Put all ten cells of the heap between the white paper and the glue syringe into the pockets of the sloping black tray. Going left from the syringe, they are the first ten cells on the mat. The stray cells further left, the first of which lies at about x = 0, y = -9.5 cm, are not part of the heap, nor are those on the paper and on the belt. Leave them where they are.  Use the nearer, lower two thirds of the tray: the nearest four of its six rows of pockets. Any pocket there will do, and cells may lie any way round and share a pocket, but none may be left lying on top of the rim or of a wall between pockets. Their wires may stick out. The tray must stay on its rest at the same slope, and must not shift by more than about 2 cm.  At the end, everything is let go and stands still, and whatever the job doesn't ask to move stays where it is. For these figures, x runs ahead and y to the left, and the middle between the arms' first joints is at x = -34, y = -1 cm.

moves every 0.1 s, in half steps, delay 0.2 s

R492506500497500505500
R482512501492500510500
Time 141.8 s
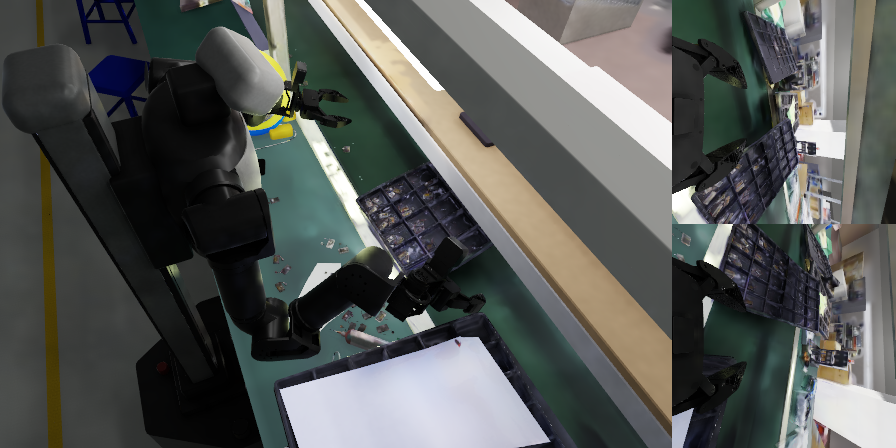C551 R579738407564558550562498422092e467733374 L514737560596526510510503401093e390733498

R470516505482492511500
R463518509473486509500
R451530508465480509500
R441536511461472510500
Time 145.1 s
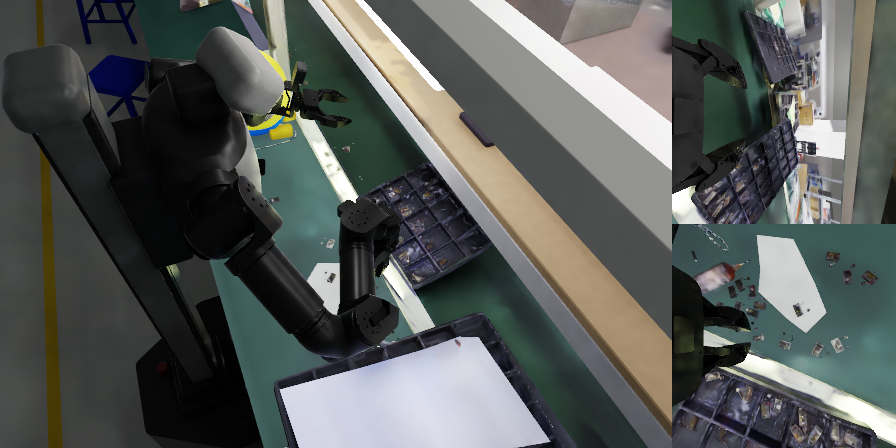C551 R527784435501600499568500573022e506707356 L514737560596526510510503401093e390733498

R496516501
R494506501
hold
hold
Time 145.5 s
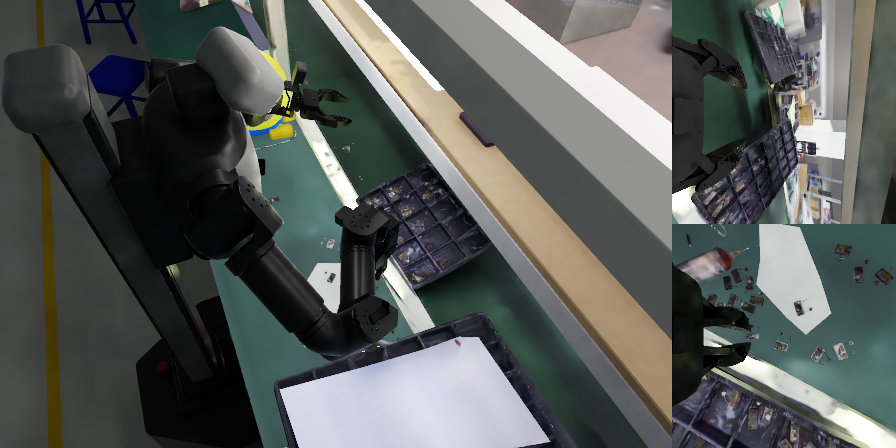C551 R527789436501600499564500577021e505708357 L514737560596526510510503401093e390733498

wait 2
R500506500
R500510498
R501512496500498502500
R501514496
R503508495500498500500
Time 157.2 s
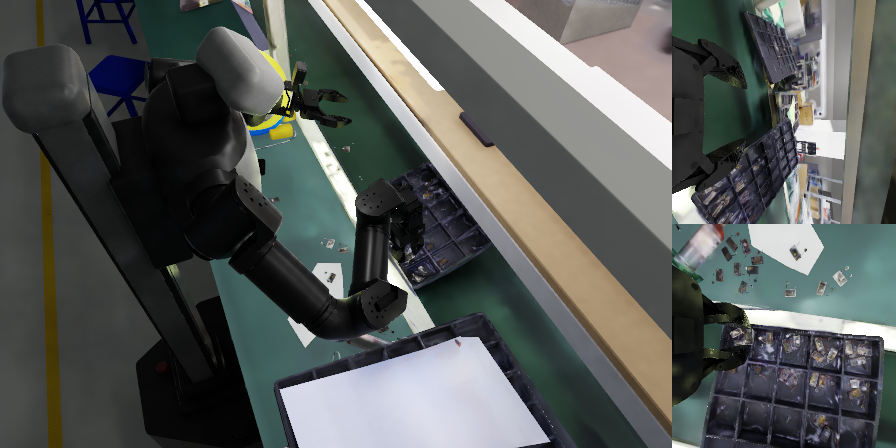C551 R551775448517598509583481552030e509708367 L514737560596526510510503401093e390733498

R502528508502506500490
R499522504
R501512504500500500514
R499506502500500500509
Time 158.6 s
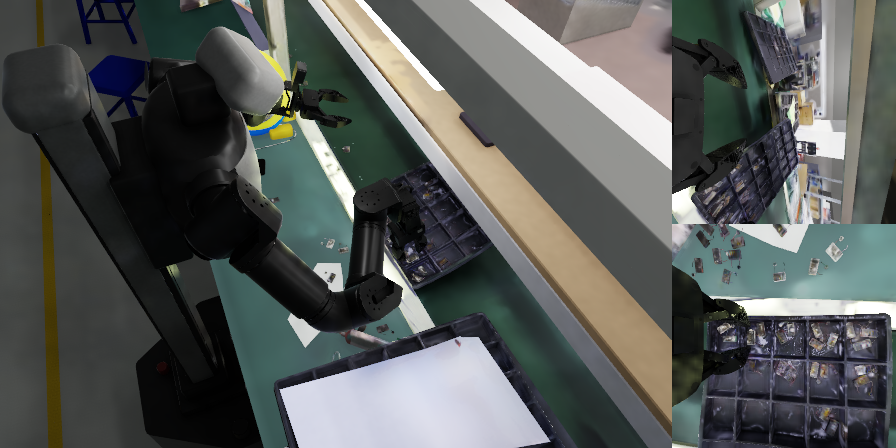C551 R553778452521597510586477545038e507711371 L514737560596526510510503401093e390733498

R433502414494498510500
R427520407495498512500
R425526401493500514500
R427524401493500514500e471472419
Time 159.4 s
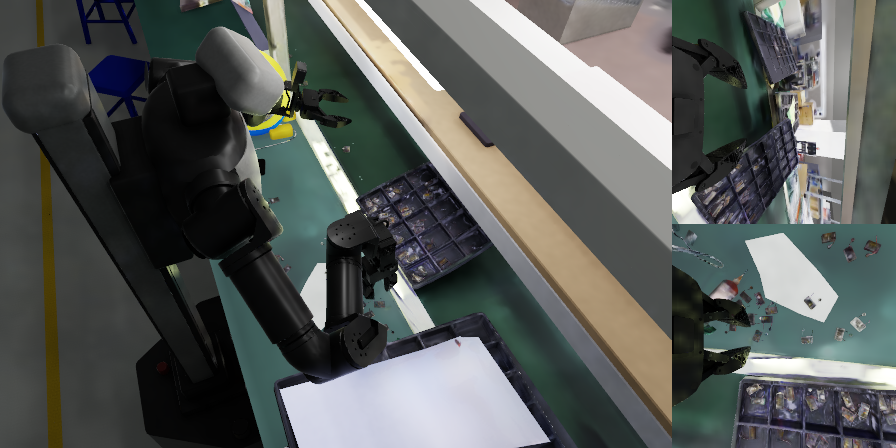C551 R526782418506600503587494548038e499705344 L514737560596526510510503401093e390733498

R489530480496500507500
R497526488497500505500
R503514495
hold
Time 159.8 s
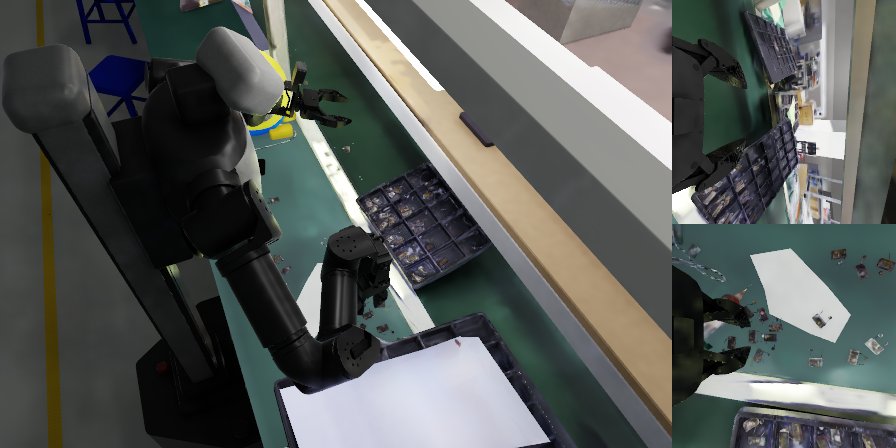C551 R522788413501600500587500549038e496704340 L514737560596526510510503401093e390733498

hold
hold
R502508501500502500500
R500518502500506500500
R498520500
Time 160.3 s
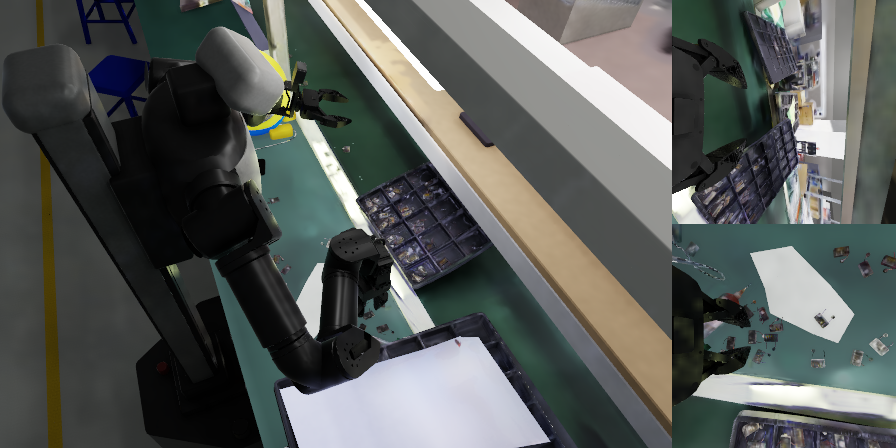C551 R523790413500600500588500548038e495705340 L514737560596526510510503401093e390733498

R498518499
R500512498
R500510500
R500506500500500500482
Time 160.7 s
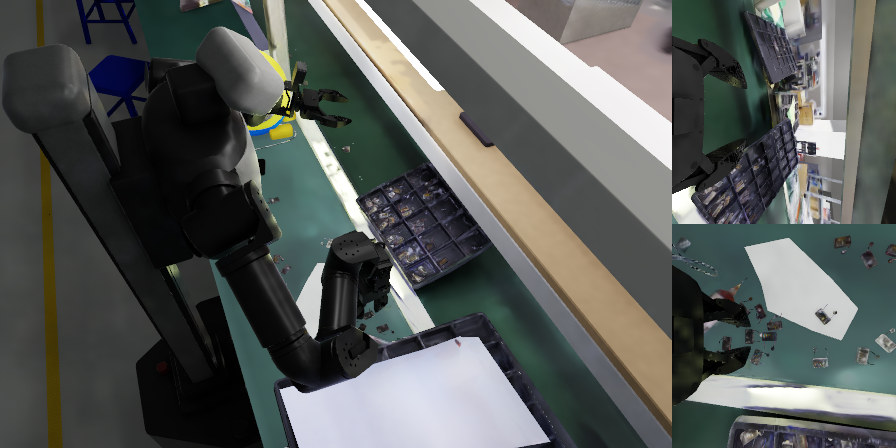C551 R523793413500600499589500546038e495706341 L514737560596526510510503401093e390733498

R500502500500500500482
R498502499500500500486
R500500498500500500492
R499498496498500500492
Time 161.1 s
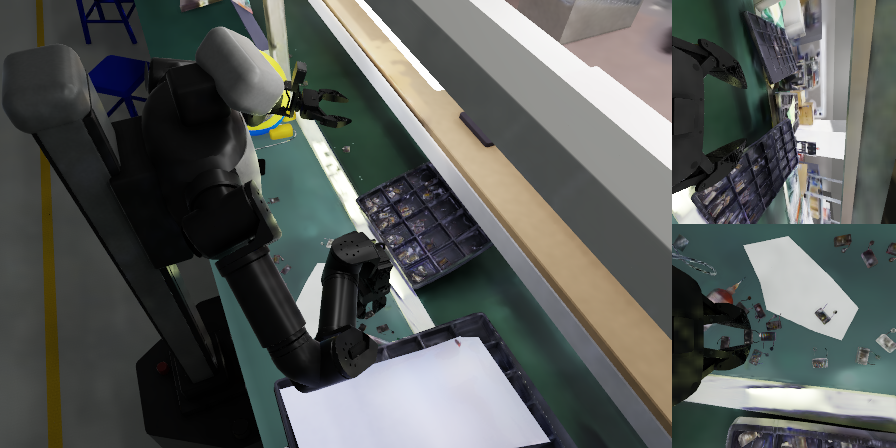C551 R523794413500600500589500546029e495706341 L514737560596526510510503401093e390733498

R499500496498500500492
R500490498
R500480500
R502462500
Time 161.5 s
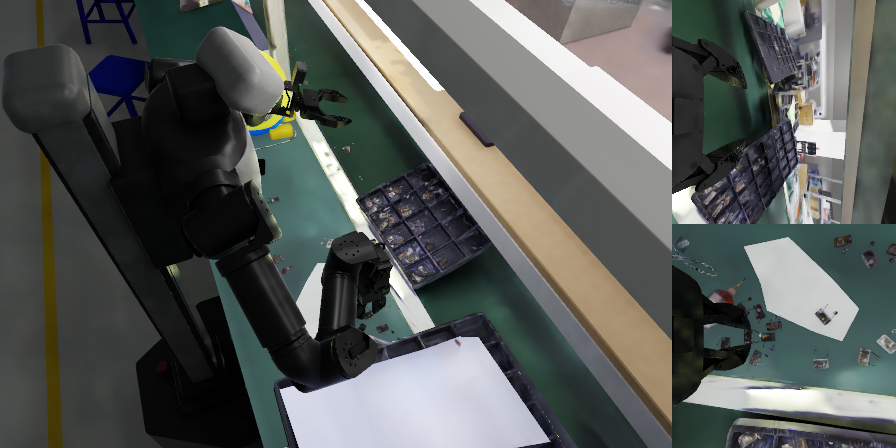C551 R522793413500600499589500546030e495706341 L514737560596526510510503401093e390733498

R501450498
R504466499
R504488499
hold
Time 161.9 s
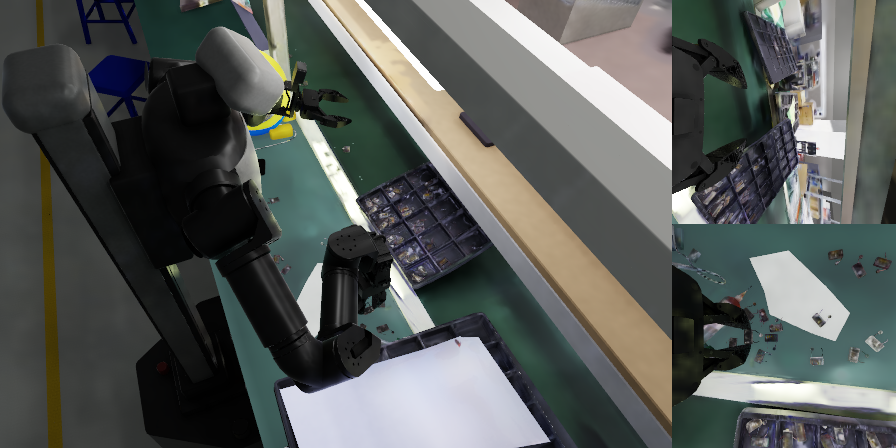C551 R522786413500600499589501546030e496704340 L514737560596526510510503401093e390733498

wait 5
R508486515501500498490
R516472529503500495490
R538468567506498492490
R553470594506498490490
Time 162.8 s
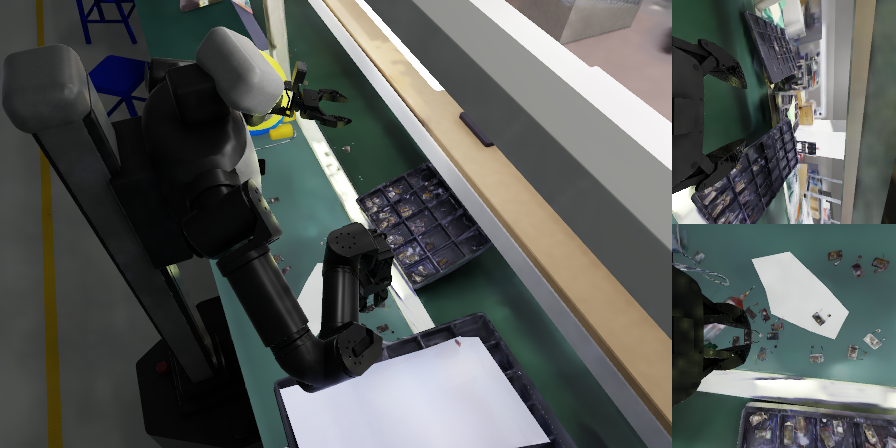C551 R524784414501600499589499546030e498704342 L514737560596526510510503401093e390733498

R565472609507500488490
R567474615507500486490
R568474615507500486490e548500597
R567474615507498488490e543492596
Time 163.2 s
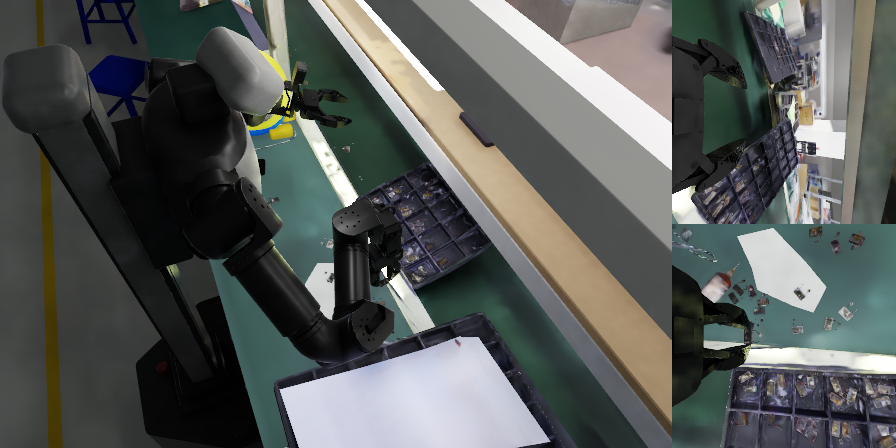C551 R534778432508600503588491546030e505707356 L514737560596526510510503401093e390733498

R562488596505498486490
R551504578505500488490
R531522548504500493490
R520526528503500495490
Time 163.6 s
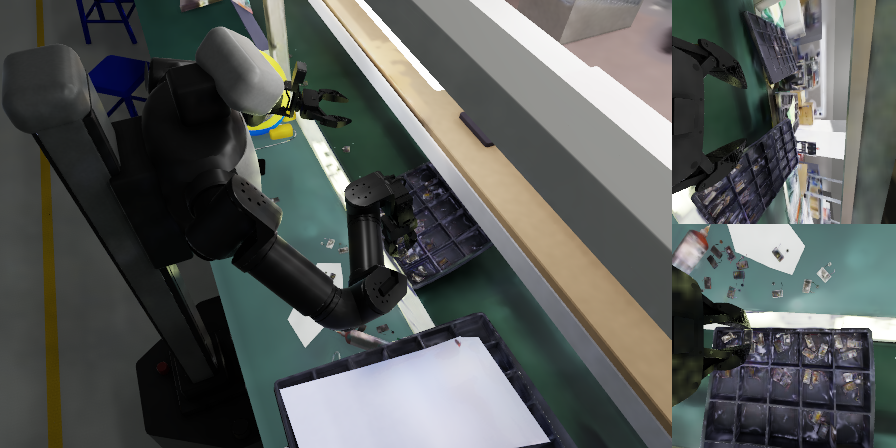C551 R548775455519598508586480546030e511708374 L514737560596526510510503401093e390733498

R509526512
R502520508
R501512504500500500514
R501506504502500500509
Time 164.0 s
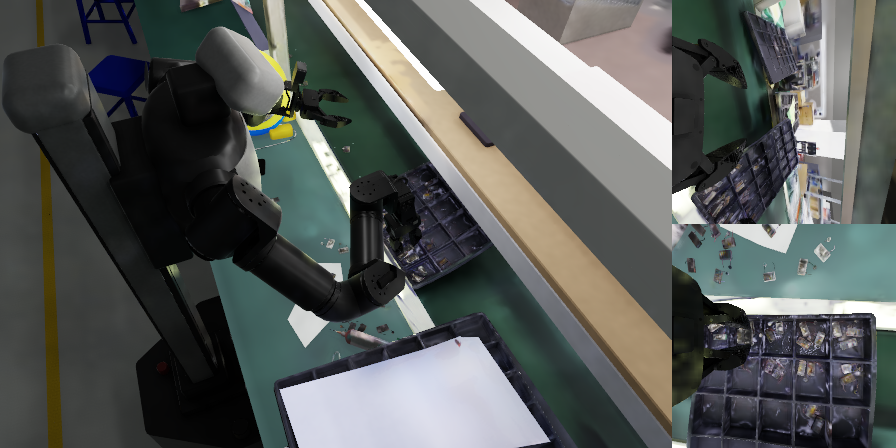C551 R551779458521597509586477546030e510710378 L514737560596526510510503401093e390733498

R499502504502500500506
hold
hold
hold
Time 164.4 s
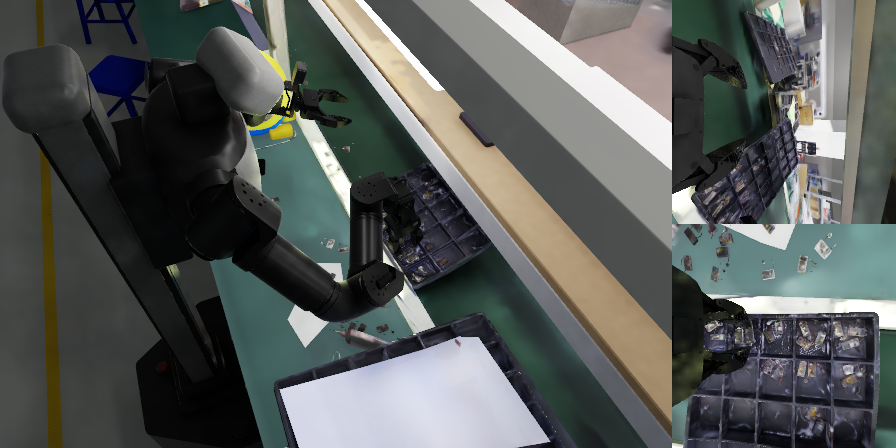C551 R552780459521597509586477546037e510710378 L514737560596526510510503401093e390733498

R492480494
R485462483
R479468441499502502500
R468482405498504507500
R461506380494506510500
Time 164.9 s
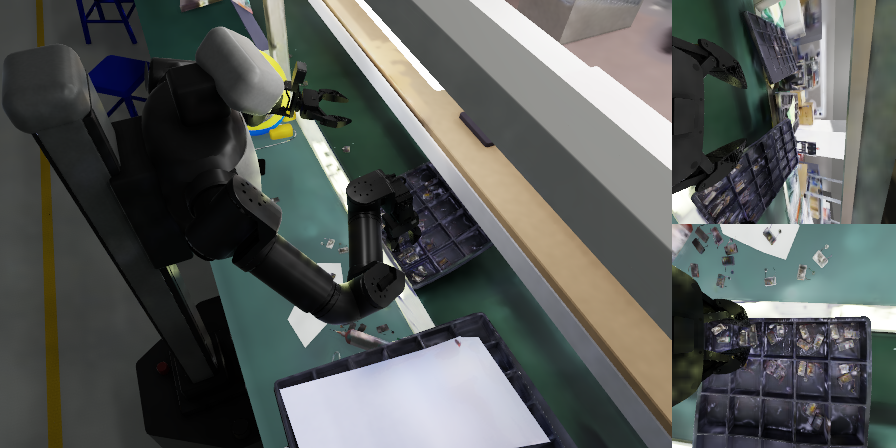C551 R548775454520597510586478545037e510709372 L514737560596526510510503401093e390733498

R460518376495506512500
R460524374495508514500
R462522374495508512500
R463524379495508512500
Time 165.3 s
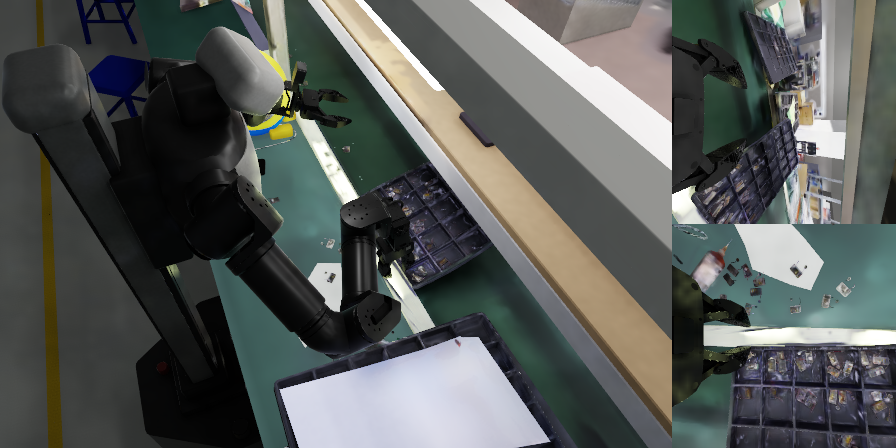C551 R541777432513599506590485542037e506706355 L514737560596526510510503401093e390733498

R462528384493508514500
R474534414495508512500
R483538440494506510500
R490536468496504507500
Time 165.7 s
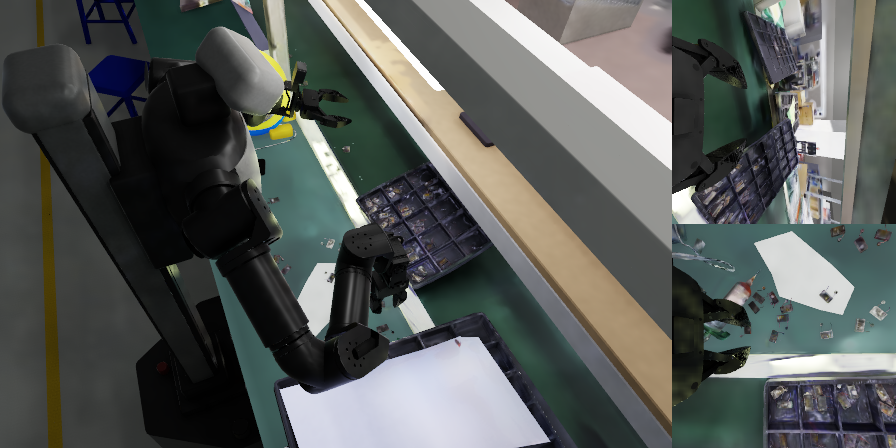C551 R534782409505600502593495537037e498700338 L514737560596526510510503401093e390733498

R497530482
R501516496
R498506500
hold
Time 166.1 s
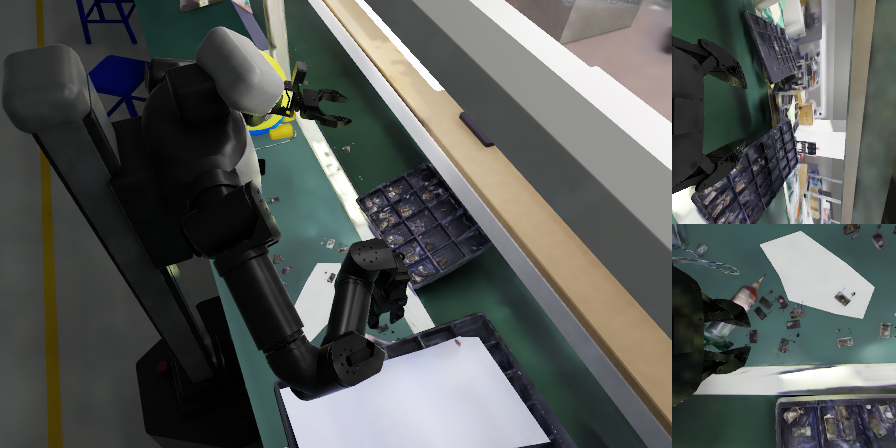C551 R532789403501600499594500535037e495700335 L514737560596526510510503401093e390733498

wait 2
R500512500
R500522502500498502500
R498522500
R500518498
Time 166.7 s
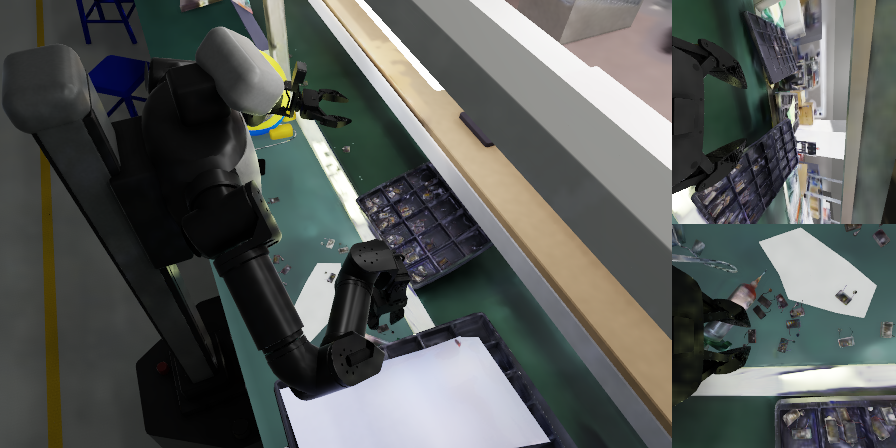C551 R532790403501600500594500535037e495700336 L514737560596526510510503401093e390733498

R498514499
R496512499
R496508499498500500484
R496504499498500500484
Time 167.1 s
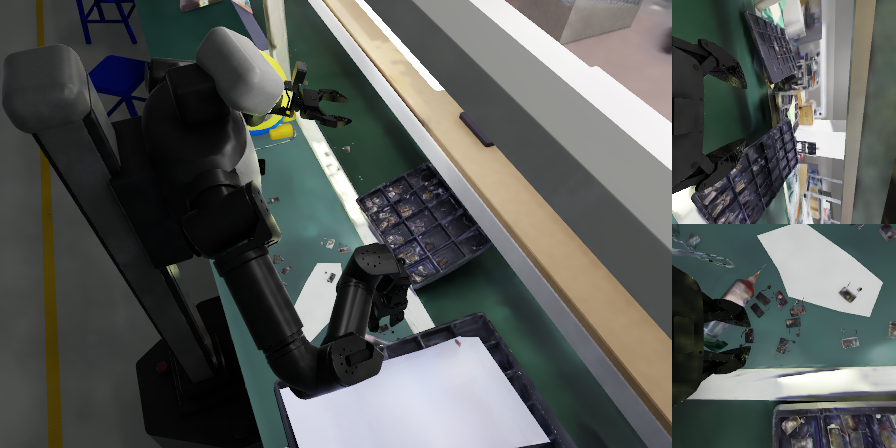C551 R532793403500600500593500536037e495701336 L514737560596526510510503401093e390733498

R498502500500500500488
R498504499500500500492
R500504498500500500492
R498504499500500500492
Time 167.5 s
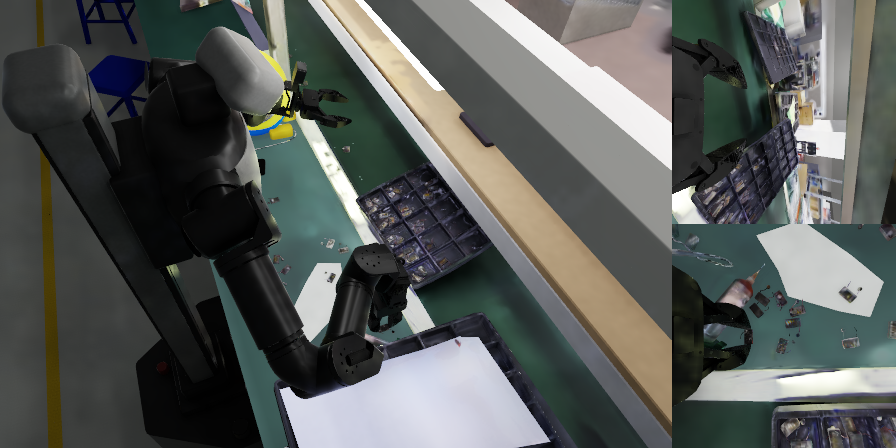C551 R532794403500600500593500536030e495702337 L514737560596526510510503401093e390733498

R498494499
R497484497
R499464496
R503448497
R508464500
R506488500
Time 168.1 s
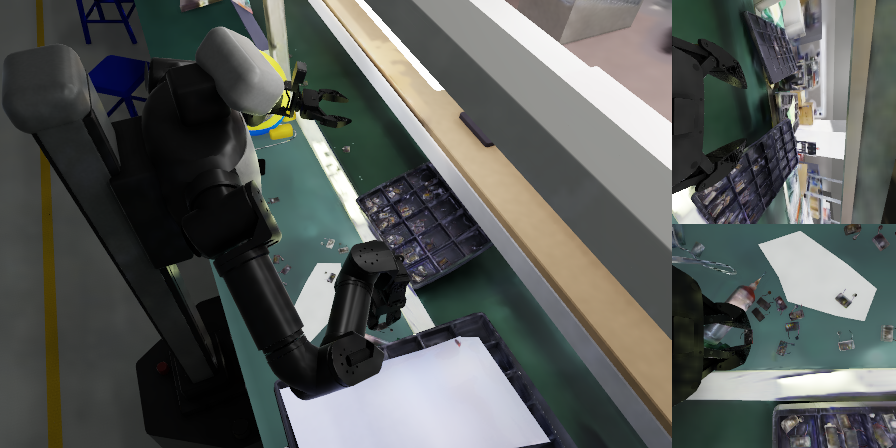C551 R531788403499600499593501536030e495700336 L514737560596526510510503401093e390733498

hold
hold
R512482507501500498490
R521466517502498493490
R553460544505496486490
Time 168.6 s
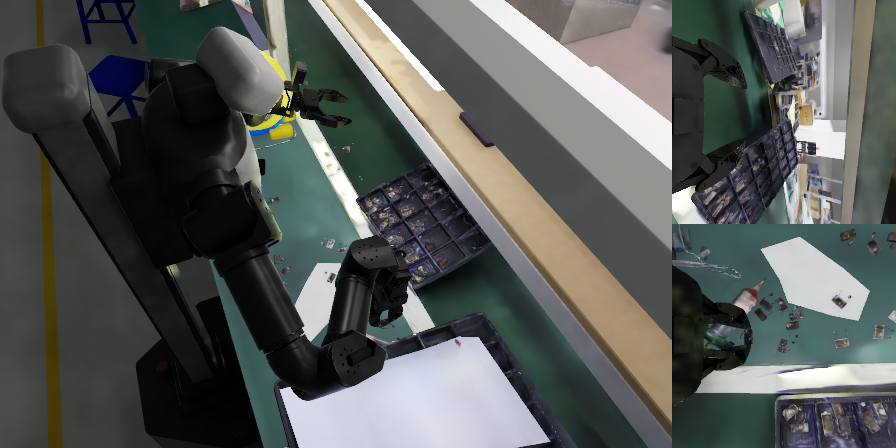C551 R532786404500600500593500536030e496699336 L514737560596526510510503401093e390733498

R572464564506494484490
R585468582508494483490
R592470584508494482490
R595468587507494480490
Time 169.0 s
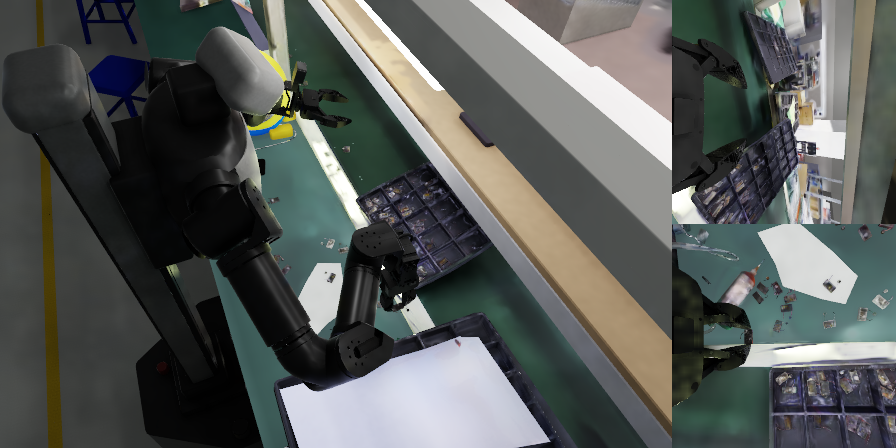C551 R543779413509600504592490538030e500700341 L514737560596526510510503401093e390733498

R592468586507494480490
R592470586509494479490
R592472584508494482490
R577484569506496484490
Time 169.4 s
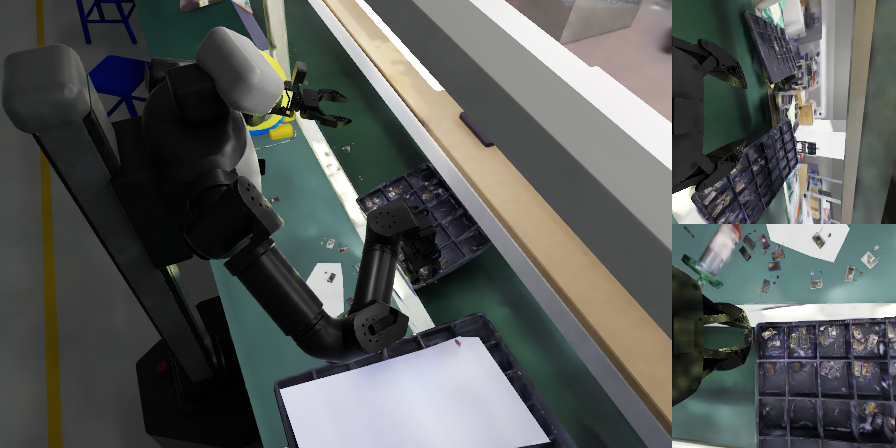C551 R562772431523597510588475541030e507703354 L514737560596526510510503401093e390733498

R564494556506496484490e506516548
R540514535503496489490e498518532
R526522522502500493490
R513522509
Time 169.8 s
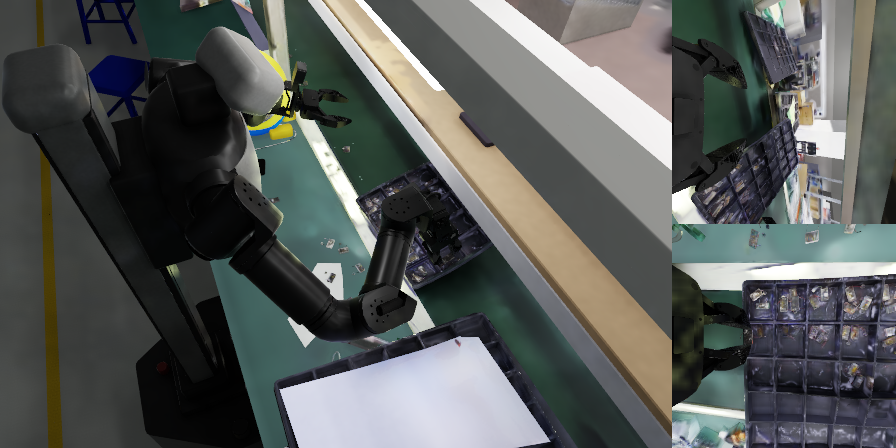C551 R577770445534593516582463543030e511705364 L514737560596526510510503401093e390733498

R503520505
R502514501500498502514
R500510500500498502509
R500504500500500500506
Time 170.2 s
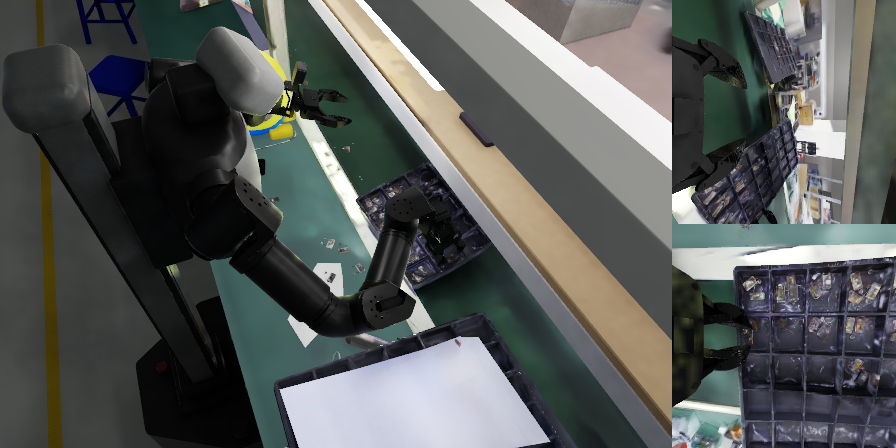C551 R580773447536592516581461543030e511707367 L514737560596526510510503401093e390733498

hold
hold
hold
R493486496
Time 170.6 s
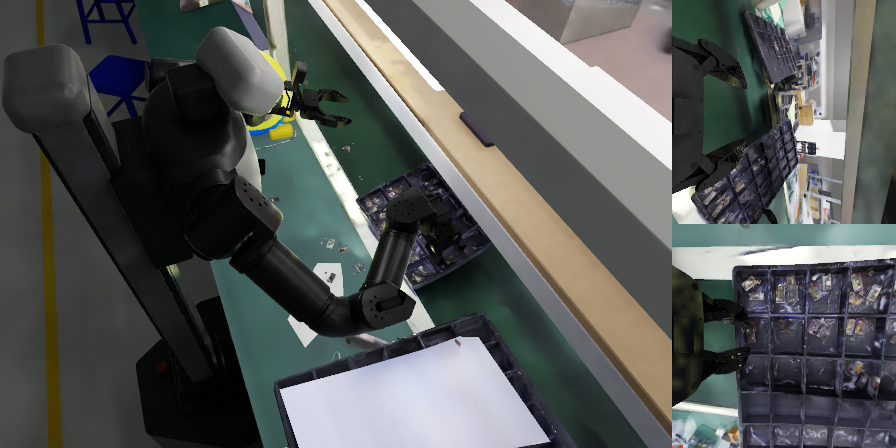C551 R580774447535592517581461543038e510707367 L514737560596526510510503401093e390733498

R483472490
R457476476496488501500
R433488463493476504500
R415512451487464507487
R405528450484456510487
